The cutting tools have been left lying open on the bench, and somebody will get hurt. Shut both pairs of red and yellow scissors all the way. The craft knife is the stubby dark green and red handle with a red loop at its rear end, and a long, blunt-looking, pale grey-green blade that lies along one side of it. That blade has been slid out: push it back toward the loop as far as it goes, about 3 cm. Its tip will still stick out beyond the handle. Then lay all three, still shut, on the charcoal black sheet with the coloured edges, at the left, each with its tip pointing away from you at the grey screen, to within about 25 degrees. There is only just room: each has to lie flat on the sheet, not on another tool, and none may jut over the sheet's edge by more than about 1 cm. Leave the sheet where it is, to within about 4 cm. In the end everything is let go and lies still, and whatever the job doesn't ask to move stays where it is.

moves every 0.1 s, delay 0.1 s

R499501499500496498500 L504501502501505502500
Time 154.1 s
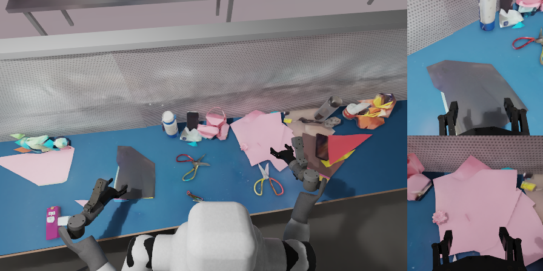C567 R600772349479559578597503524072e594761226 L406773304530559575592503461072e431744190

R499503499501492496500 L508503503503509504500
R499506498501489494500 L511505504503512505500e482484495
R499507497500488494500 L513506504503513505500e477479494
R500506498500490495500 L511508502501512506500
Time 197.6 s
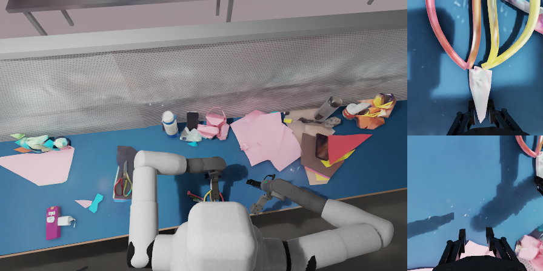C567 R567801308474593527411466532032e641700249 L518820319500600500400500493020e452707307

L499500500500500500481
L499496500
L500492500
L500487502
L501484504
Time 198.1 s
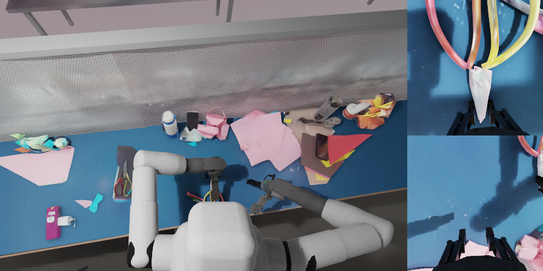C567 R567801308474593527411466532032e641700249 L518818318500600500400500493020e452706307

L500482504
L500486503
L500486503
L500485503
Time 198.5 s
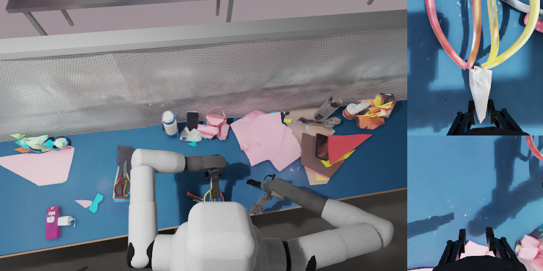C567 R567801308474593527411466532032e641700249 L518813319500600500400500493020e451703307

L501483504
L501485503
L501487503
L500488503
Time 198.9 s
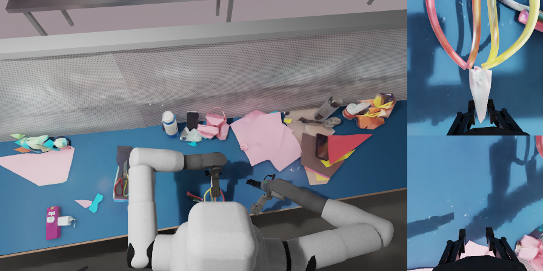C567 R567801308474593527411466532032e641700249 L518808320500600500400500493020e450700307

L500491502
L500495501e502493501
L500498500e503494501
L500498501
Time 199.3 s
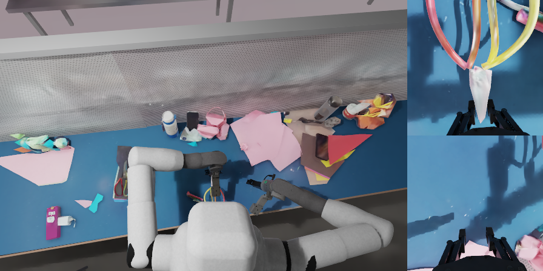C567 R567801308474593527411466532032e641700249 L518806320500600500400500492020e449698307

L500498501
L501498501
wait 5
L495500505e497499500
L483500521503501499490e485497498
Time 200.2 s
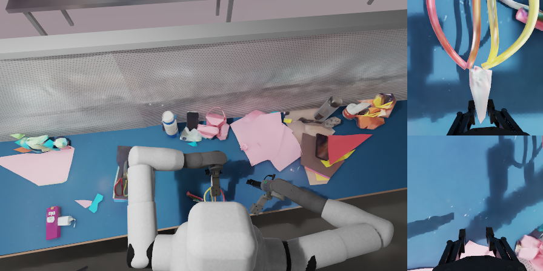C567 R567801308474593527411466532032e641700249 L518805321500600500400500493020e448697307

L463499542506502498490e468495495
L441498553506502497490e453492490
L421496555506502498490e443490483
L403495548505502500490e438490476
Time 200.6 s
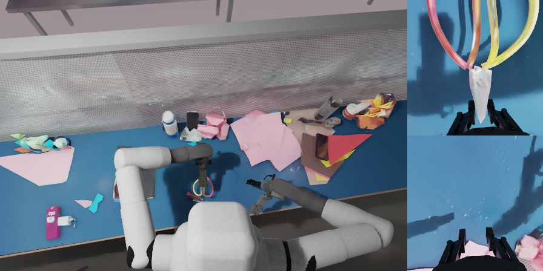C567 R567801308474593527411466532032e641700249 L502805336504600507400504499020e436695304

L392496534503502501490e437491468
L386497516500502502490e440493462
L388498497496500503490e446495458
L398499482494499503490e454497457
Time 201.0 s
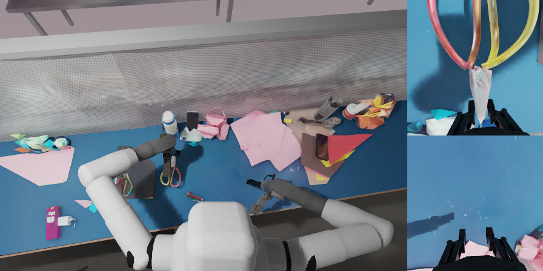C567 R567801308474593527411466532032e641700249 L459803347503600509400502505020e413692291

L415501475494498502490e463499460
L436501474494497501490e474500468
L462501482496498500490e485500480
L484500493e494500491
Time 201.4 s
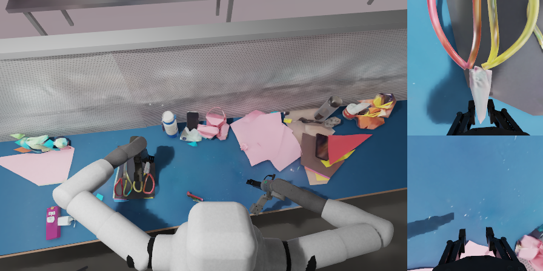C567 R567801308474593527411466532032e641700249 L428803337500600500400500503020e399692277

L496500498
hold
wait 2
L500506500
L500511500
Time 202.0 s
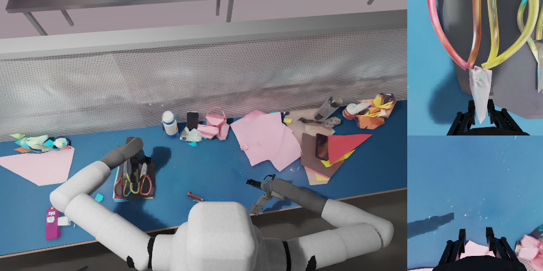C567 R567801308474593527411466532032e641700249 L426803336500600500400500503020e398692275

L500515499
L499516499
L499517499
L499514499e501512501
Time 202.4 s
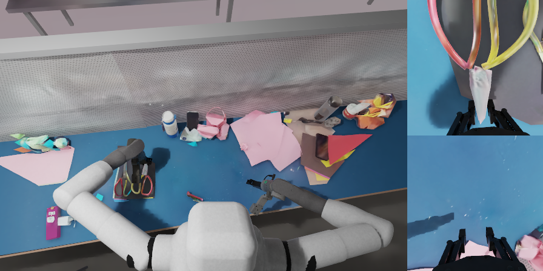C567 R567801308474593527411466532032e641700249 L426808336500600500400500503020e399694277

L499514499e501512501
L500515499
L500515499
L500514500
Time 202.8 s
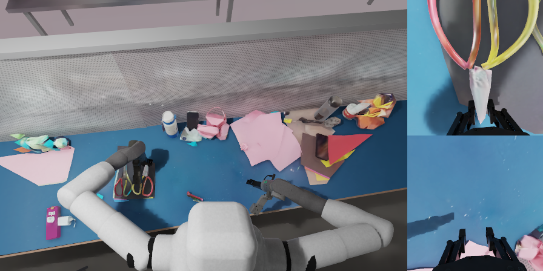C567 R567801308474593527411466532032e641700249 L426814336500600500400500503020e400697278

L499514500
L500511499
L500508499
L500505499500499500514
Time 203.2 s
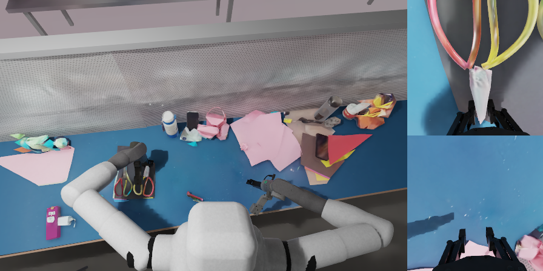C567 R567801308474593527411466532032e641700249 L426818336500600500400500503020e401699280

L499503499500499500505
L499501499
hold
hold
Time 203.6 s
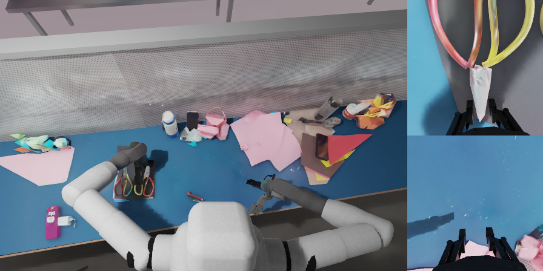C567 R567801308474593527411466532032e641700249 L426819336500600500400500502025e401700280

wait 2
L499500499500500501509
L499498500500500501509
L501492500500500500509
L501486500
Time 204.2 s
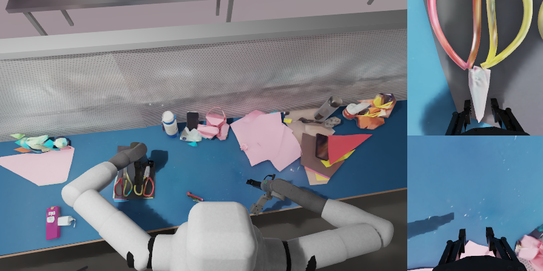C567 R567801308474593527411466532032e641700249 L426818336500600500400500502033e401699280

L501488501
L501488502500501500507
L501485501500501500506
L501483502
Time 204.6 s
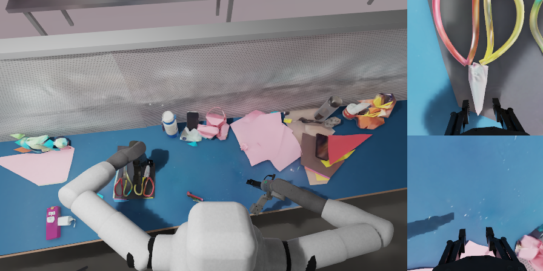C567 R567801308474593527411466532032e641700249 L426814336499600499400500502039e400697278

L501484502
L501486502
L502486502
L502491501
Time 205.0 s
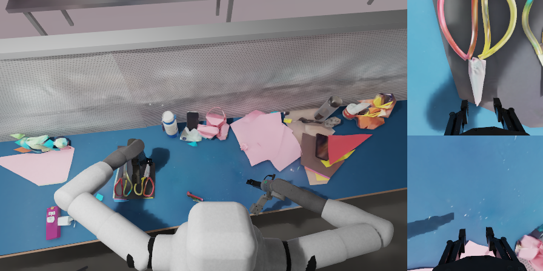C567 R567801308474593527411466532032e641700249 L426808336500600499400500502040e399695276

L501496501
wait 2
L501499501
L501499501
hold
L509499501501503500500e502499503
L530500502501513500500e509499513
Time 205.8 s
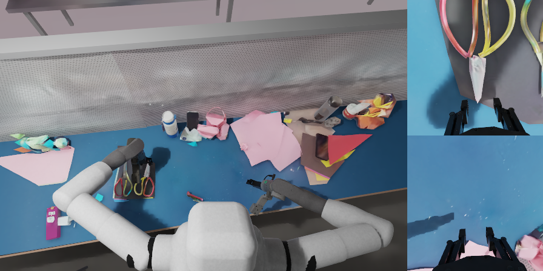C567 R567801308474593527411466532032e641700249 L426807336500600500400500503040e399694277

L560502500502525501500e520498526
L588504493502536501500e531498536
L608504480502545500500e542498541
L617504462502552499500e551497542
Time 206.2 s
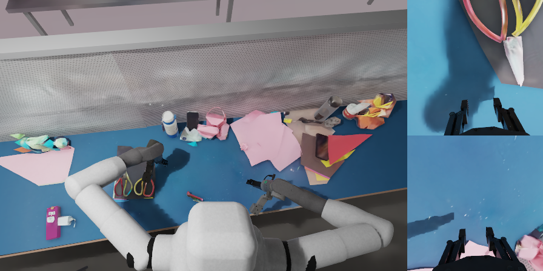C567 R567801308474593527411466532032e641700249 L452807336498600504409497542040e408693286

L617504441502555498500e558497540
L607502424501556497500e562497534
L591500412500554497500e563497527
L570499409499549497500e560498520
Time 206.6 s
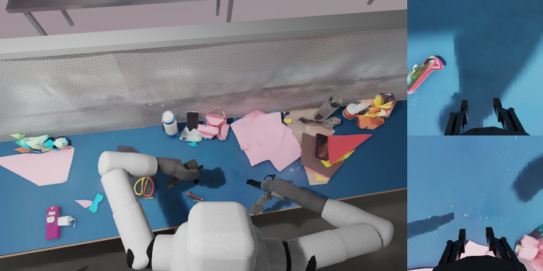C567 R567801308474593527411466532032e641700249 L497808313506600507465495593040e430692301

L550498415498542497500e552499513
L530498431498532497500e540499507
L515499456498519498500e524499503
L504500482499507500500e510500501
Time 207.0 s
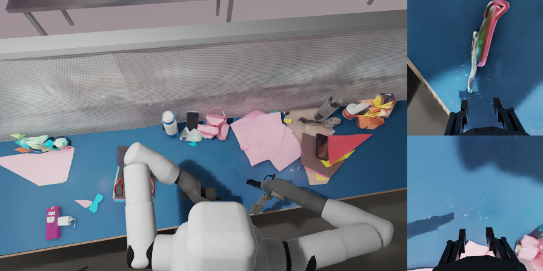C567 R567801308474593527411466532032e641700249 L516807284512599501517497599040e448692307

L501500497
hold
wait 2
L500506500500503503500
L499512500500506505500
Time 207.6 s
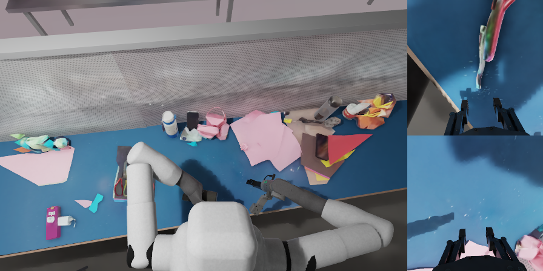C567 R567801308474593527411466532032e641700249 L517807281511599500521498598040e451692307

L499515501500507506489
L498516502501506506489e512515501
L498516502501506506492e509518500
L499511498499503503500
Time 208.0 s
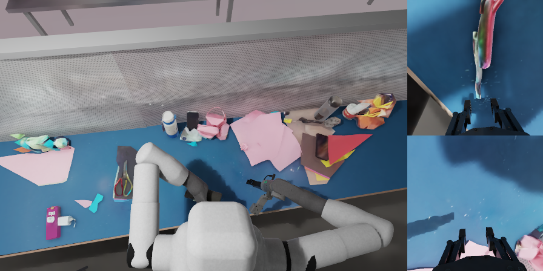C567 R567801308474593527411466532032e641700249 L516813282503600500531499595031e457695308

L501510499500502502500
L500513500
L499512500500502501500e501514499
L499509500e496513499
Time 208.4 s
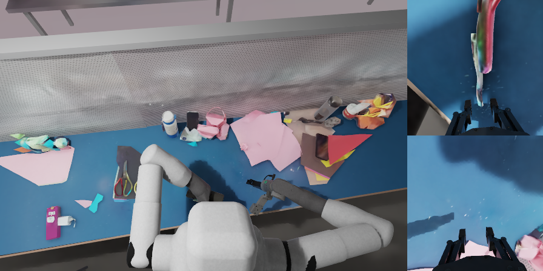C567 R567801308474593527411466532032e641700249 L516817282501600501534499594030e460699308

L499507499
L500505499499499500485
L500504500500499500485
L500503501500499500475
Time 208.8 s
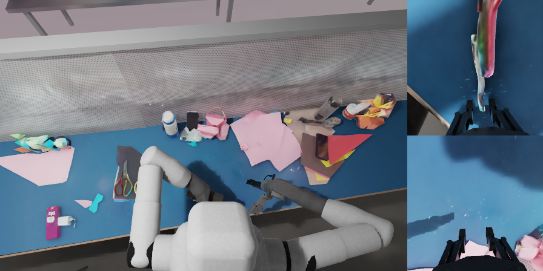C567 R567801308474593527411466532032e641700249 L516820282500600500535500594021e459702307

L499502500500500501483
L499500502500495500491e491509499
L499498504500490500491e486512499
L500499506499484500491
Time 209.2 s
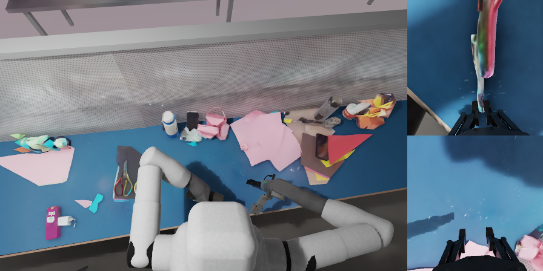C567 R567801308474593527411466532032e641700249 L516820282500600501530500595009e457704307

L501500508500480500491
L500501512500479500491
L500501512499480499491e496498500
L501500515500479499491e500492501
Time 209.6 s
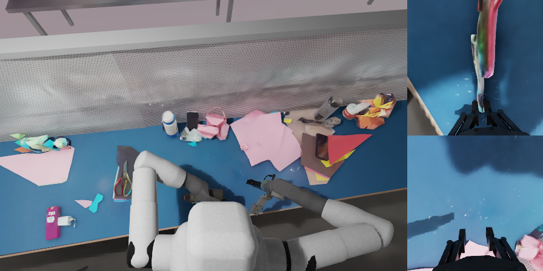C567 R567801308474593527411466532032e641700249 L516820285500600499503501600009e451710306

L499500519502480501491
L499500517501480500491
L500501516500479500491
L500501515500479500491
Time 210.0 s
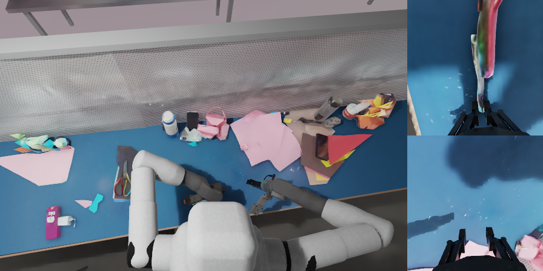C567 R567801308474593527411466532032e641700249 L516819291500600500474500596009e450709306

L501500516501479500491
L500500515500479500491
L500501515500480500491
R497501499500502501500 L499501516501480500491
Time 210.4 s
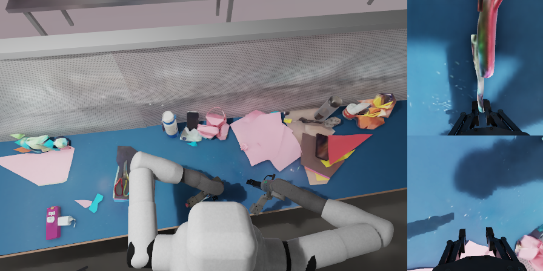C567 R567801308474593527411466532032e641700249 L516819297500600499446500584009e448710305

R494502497500503502500 L499501515501479500491
R489504492500504503500 L499501514500480500491
R486505490500505504500 L500500513500482499491
R488505491500503504500 L500500511500487499491
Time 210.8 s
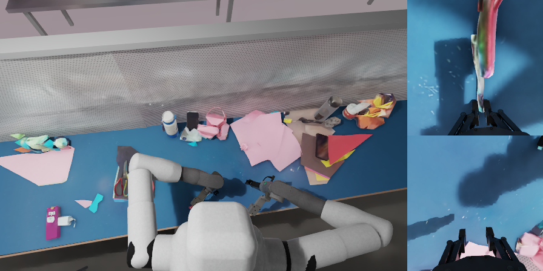C567 R565801307473592530414463536032e641700249 L516819302500600500425500566009e446712305

R489505491500503503494 L499501510500487500491
R488505491500504503494 L499501511500485500491
R488504491500503503500 L500501510500487500491
R489504491500504504500 L499501510500486500491
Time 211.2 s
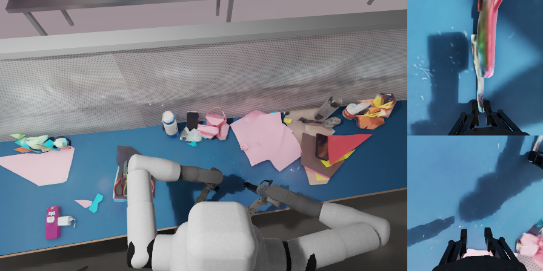C567 R561803304471590532418459541027e641702250 L516819306500600500414500550009e445713304

R487505491500504504500 L499500511500484500491
R488505491499503503500 L499500510500487500491e502496501
R488504491499503503493 L499501510500487500491e504495502
R487505491500505504493 L499500512501485501491
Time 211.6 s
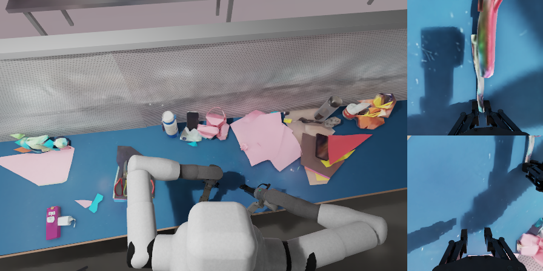C567 R557804302469589534423455545025e640703250 L516819309501600499405501532009e445714304

R488505491500504503495 L499500511501487501491
R488505489500503503495 L501500510500487500491
R487504490500504504500 L500501510500485500491
R489504490499503504500 L500501510500487500491e503496501
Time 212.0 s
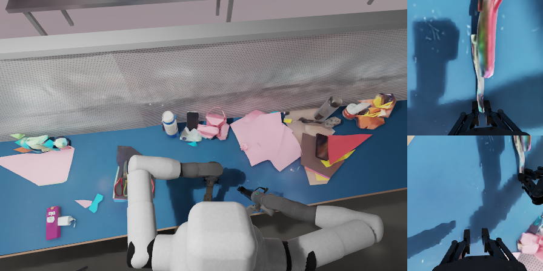C567 R553805299467587537428451549017e639706252 L515819313500600500401500513009e445713304

R489504491500504503495 L499501509500486500491e503495502
R488505492500505503500 L499499513501485500491
R487505490499503504500 L499500511501487500491
R489504491500503503500 L499500510500488500491
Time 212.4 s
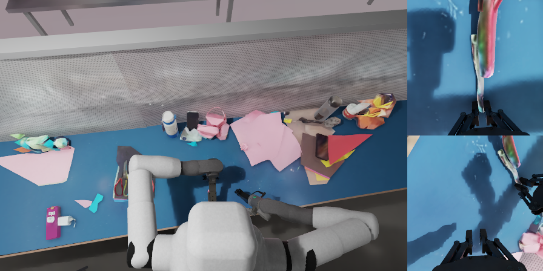C567 R548807297465585540434448553012e638709253 L515819317500600500400500493009e446713305

R491504492500503503500 L499501509500488500491
R489504491500503503500e498511498 L499501510500488500491e504496502
R492504493499503502500 L499501506500491500491e504494502
R492503493499502502500 L499499509501492501491
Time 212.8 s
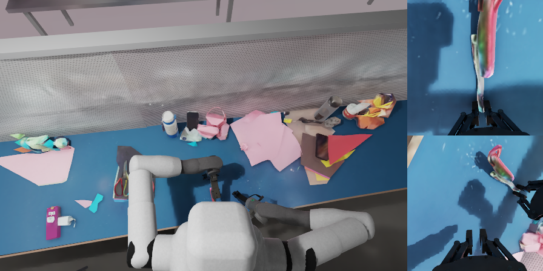C567 R545808295464583542438445556012e637712253 L515820319500600499403500477009e446713304

R493502495500502502500 L499500507501491500491
R493502495500502502500 L500500507501492500491
R493503494500502502500 L499501505500493500491
R493503495500502502500 L499500505500493500491
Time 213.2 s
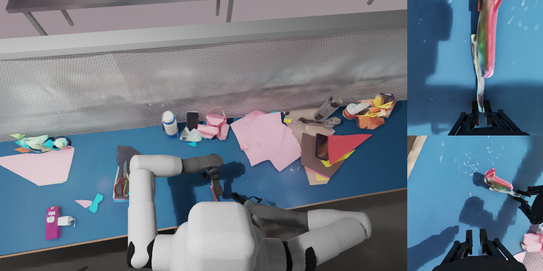C567 R543809293463582543441443558012e637714253 L515819322500600500406500466009e447713305

R495503495 L500500504500494500491e504494502
R496502496499501501494 L499501503500494500491e505493502
R496502497500502501494 L499500506501495501491
R496502497 L499500505500495500491
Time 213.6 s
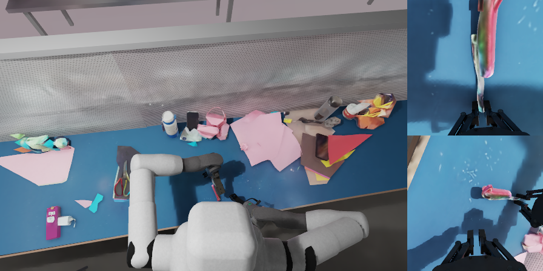C567 R541809292463582544444442559006e636716254 L515820323500600500409500459009e448712305

R495502496500501502500 L500500504500495500491
R496502496 L499500504500494500491
R497502497500501501500 L499500503500494500491
R496502498500502501500 L499500503500495500491
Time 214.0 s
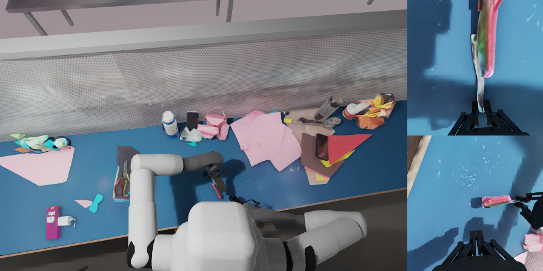C567 R540810291462581545446441560002e635718254 L515819324500600500412500452009e448712305

R496502497 L499501503500495500491
R497502497 L499501503500496500491
R497501498500501501496 L499501502500495500491e503496501
R496501498 L499500503500492500491e503496501
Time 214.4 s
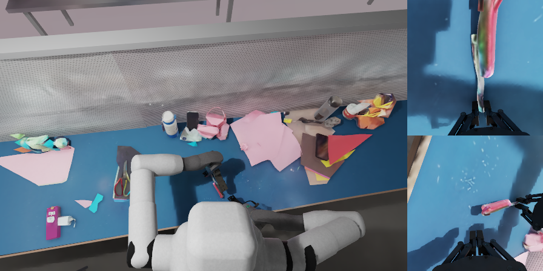C567 R539810290462580546447440561001e635719254 L515820325500600499415500447009e448713305

R496502497500501501500 L498499506501492501491
R497502498 L499500504501495500491
R499501498
hold
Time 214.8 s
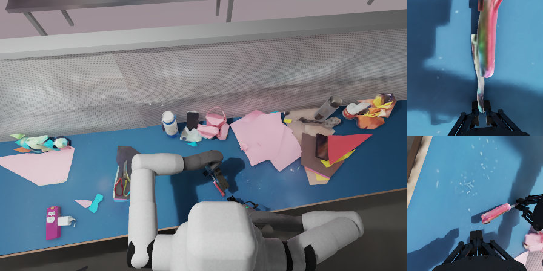C567 R538810290462580547449440561000e634720254 L515819326500600500420500440009e449712305

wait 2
R498504500
R496508501
R496512503
R495514504500501500500
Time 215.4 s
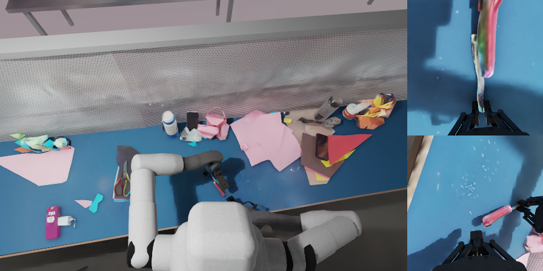C567 R537812290462580547449440561000e633722255 L515820326500600500420500440009e449712305

R497509502
R496507503
R495508505
R495506504
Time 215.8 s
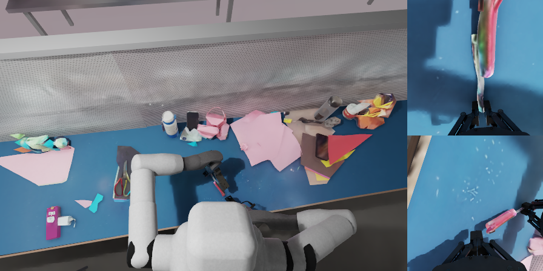C567 R535816291462580547449440562000e631725256 L515820326500600500420500440009e449712305

R496504504 L501500499
R496503505 L503500497
R497502503 L505500495
L506500493
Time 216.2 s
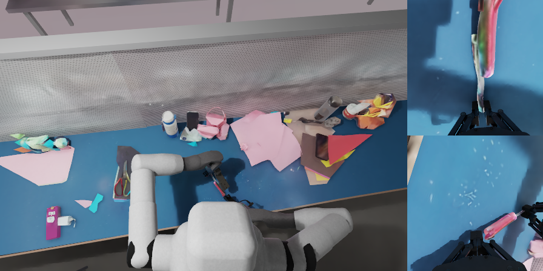C567 R534818293462580547449440562000e630727258 L515820326500600500420500440009e449712305

L505500494
L505500494
L506500493
L506500492
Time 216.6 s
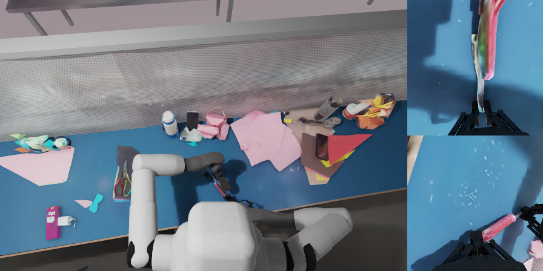C567 R534818293462580547449440562000e629727258 L517819324500600501421500439009e450713305

L505500493
L504500494
L504500495
L505500494
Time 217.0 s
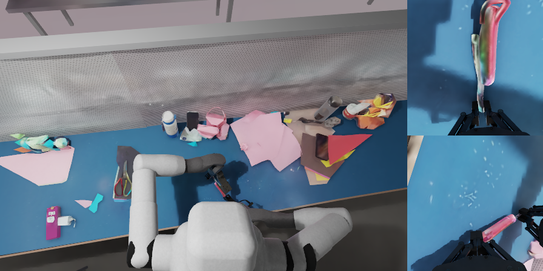C567 R534818293462580547449440562000e629727258 L518819323500600501420500439009e450713305

L505500494
L505500494
L504500495
L504500495
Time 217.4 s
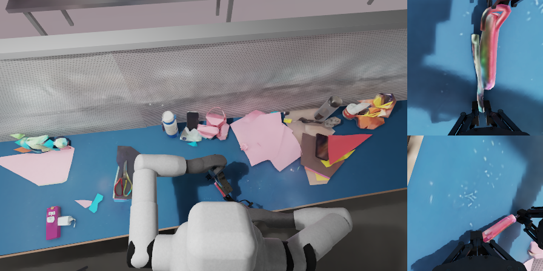C567 R534818293462580547449440562000e629727258 L519819321500600501420500439009e451713305

L504500495
L504500494
L504500494
L504500494
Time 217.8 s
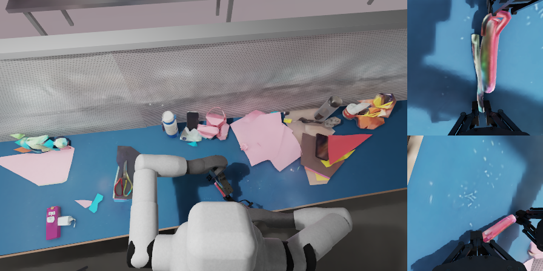C567 R533818293462580547449440562000e629727258 L520819320500600501420500439009e452713305

L504500495
L504500495
L503501495
L502500496
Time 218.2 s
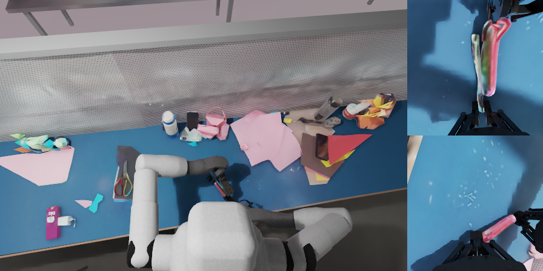C567 R533818293462580547449440562000e629727258 L520819319500600501420501439009e452713305

L502500497
L502500497
L501500498
L501500498
L501500498
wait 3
R502498498 L499499501
R503497496 L498497502499501500491
R506494493 L495493504500505500492
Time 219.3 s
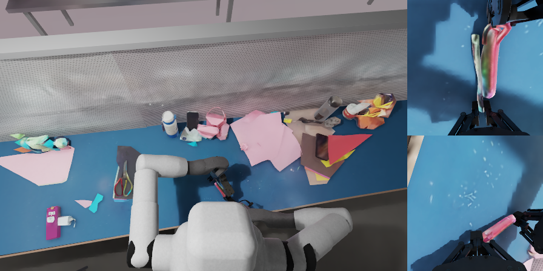C567 R534817292462580547449440561000e630726258 L521819318500600500420500440009e452713305

R508493491 L493490507501508500491
R510494489499501500514 L491487507501513501491
R510494489499501500507 L491486506501516501492
R508497491498500499505 L494490506502510500492
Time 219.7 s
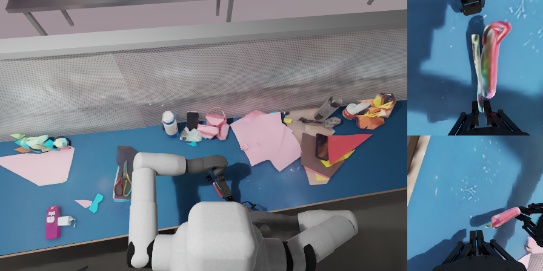C567 R536814290461579548450439561005e632723255 L519815318500600498411500454009e451709306

R509496493498500499509 L494491505502509500492
R510493495499500500512 L494489504501512500492
R510494495499500500508 L494489505501511500491
R511494495499500500519 L494490505501510500491e499482502
